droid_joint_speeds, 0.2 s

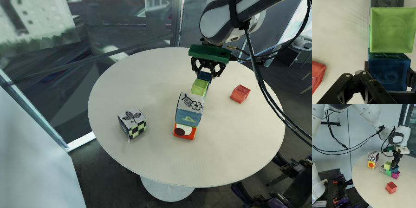R joints 5 31 -9 -102 5 131 57, 655 -41 94, -3 -2 -100, 88 48 -3, 51. Camera 316 435 504, 58 -37 -72, -55 -84 -1

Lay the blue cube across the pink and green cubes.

[0.00, -0.01, 0.00, -0.01, 0.00, 0.02, 0.00, 0.87]
